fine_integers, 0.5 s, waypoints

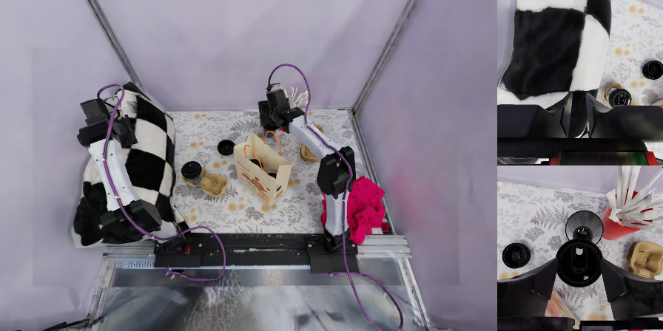R 511 -80 208, 79 12 -60, 16 -99 2, 70. L 314 455 309, 66 22 -72, 32 -95 0, 24. Camera -184 4 957, 51 2 -86, 1 -100 -2
51050,-8045,20809,-27518,-2284,-13760,6965,31439,45454,30911,-27747,-4563,-11150,2423

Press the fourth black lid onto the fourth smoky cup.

51334,-7860,21498,-27308,-2178,-13961,2892,31628,45516,31222,-27615,-4558,-11387,2392
